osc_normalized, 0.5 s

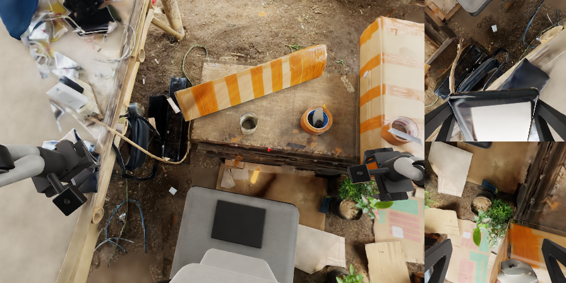R 296 -341 213, -13 4 -99, 95 28 -11, 89. L 159 397 391, -3 -8 -100, -75 66 -3, 73. Camera 162 28 919, 23 14 -96, 19 -98 -10

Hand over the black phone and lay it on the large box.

[-0.104, 0.298, 0.059, 0.315, 0.151, -0.043, -1.00, 0.219, -0.215, 0.159, -0.255, 0.109, 0.015, 0.28]
